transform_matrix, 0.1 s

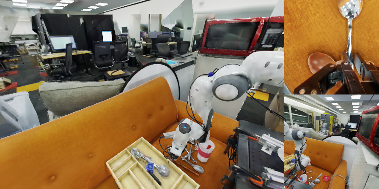R 484 27 65, 11 -9 -99, -64 -77 0, 18. Camera 335 585 903, 54 -68 -49, -79 -61 -3
matrix: 0.760 -0.641 0.107 0.484 -0.635 -0.767 -0.085 0.027 0.136 -0.003 -0.991 0.065; gripper: 0.018

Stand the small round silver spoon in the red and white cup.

matrix: 0.761 -0.641 0.101 0.483 -0.634 -0.767 -0.092 0.027 0.136 0.006 -0.991 0.064; gripper: 0.000
